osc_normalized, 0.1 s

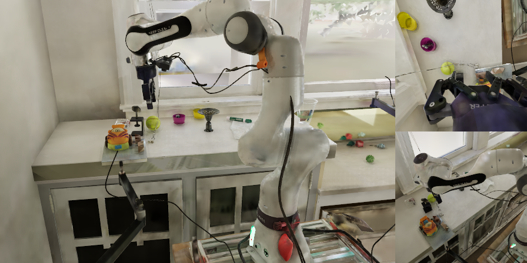R 518 306 140, 1 -10 -99, -97 24 -3, 88. Camera -773 439 523, 91 -23 -36, -24 -97 0

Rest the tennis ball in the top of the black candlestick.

[0.080, -0.022, -0.031, 0.007, -0.001, -0.008, -1.00]
